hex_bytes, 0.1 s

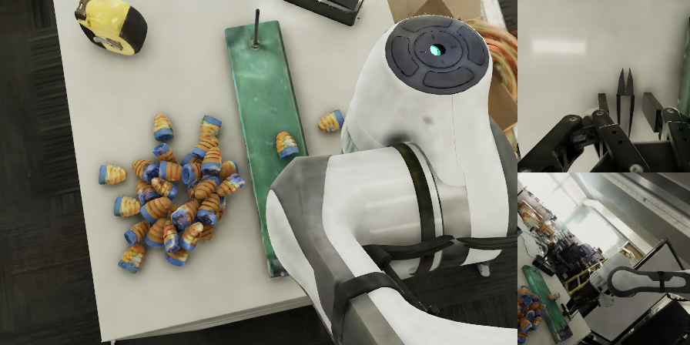R 126 687 165, 2 100 -3, -98 1 -20, 40. Camera 700, 0 97 26, 100 0 0

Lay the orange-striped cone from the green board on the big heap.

78E8827658007F77828D5
